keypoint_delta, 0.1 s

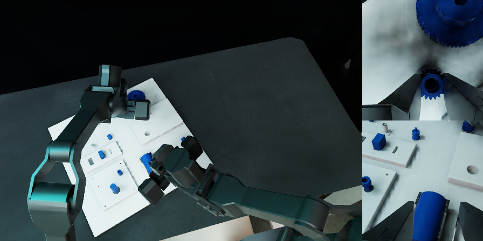R -76 703 266, -62 55 56, 67 -1 75, 30. L -193 774 464, 4 89 46, 100 0 -9, 12. Camera 807, -1 88 48, 100 2 0

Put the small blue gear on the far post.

R500500500503500503497500497 L499490499489499503513499500
